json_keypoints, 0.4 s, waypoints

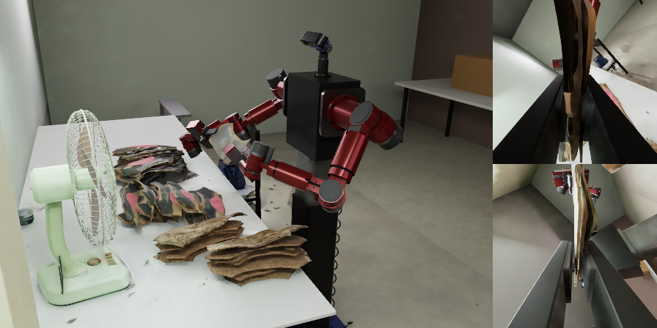R 398 -227 350, -33 90 29, -67 0 -75, 9. L 412 86 346, -12 -99 -9, -63 15 -76, 10. Camera 944 1679 924, -32 -88 -34, -94 34 0
{"right": {"points": [437.7, -335.0, 315.0, 407.9, -227.2, 360.8, 388.5, -227.3, 339.2]}, "left": {"points": [426.2, 204.6, 357.2, 402.3, 88.3, 334.6, 421.2, 83.8, 357.4]}}

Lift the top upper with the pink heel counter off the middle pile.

{"right": {"points": [438.0, -334.7, 314.4, 412.6, -227.3, 366.1, 383.9, -227.3, 333.9]}, "left": {"points": [426.0, 204.5, 357.2, 405.2, 87.5, 337.9, 417.6, 84.5, 353.3]}}
